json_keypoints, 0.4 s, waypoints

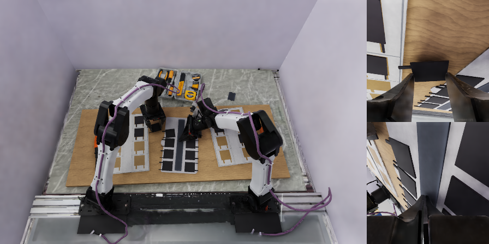R 292 -7 32, 3 74 -67, -2 -67 -74, 0. L 351 116 42, -7 4 -100, 34 -94 -6, 43. Camera -164 10 964, 50 -2 -86, -1 -100 2
{"right": {"points": [288.2, -96.0, 112.5, 291.9, -0.1, 39.8, 291.6, -13.5, 24.9]}, "left": {"points": [359.6, 111.4, 161.2, 362.1, 86.5, 39.6, 340.4, 146.0, 43.5]}}

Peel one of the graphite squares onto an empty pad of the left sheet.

{"right": {"points": [288.1, -98.7, 107.9, 292.8, -5.5, 31.8, 292.3, -19.3, 17.4]}, "left": {"points": [346.7, 180.7, 194.0, 366.2, 159.5, 74.5, 334.1, 201.6, 73.5]}}
